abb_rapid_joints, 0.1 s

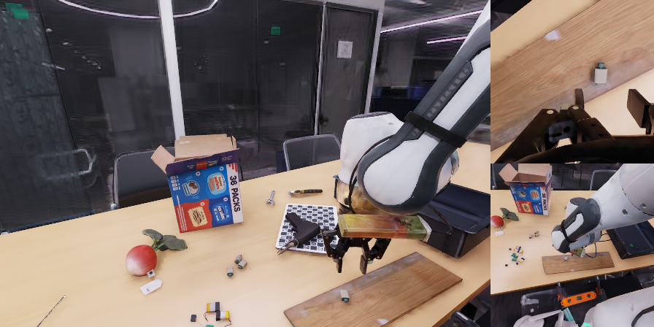R joints -5 -3 15 -159 0 156 44, 373 63 99, -3 0 -100, 59 81 -2, 50. Camera 106 480 506, 83 -46 -32, -49 -87 -2
MoveAbsJ [-5.2,-2.8,14.8,-159.1,0.2,155.8,44.4], vmax, fine, tool0;
g_MoveTo 49.6;

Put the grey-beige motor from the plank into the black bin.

MoveAbsJ [-5.0,-2.2,15.3,-159.6,-1.4,158.4,47.0], vmax, fine, tool0;
g_MoveTo 49.7;
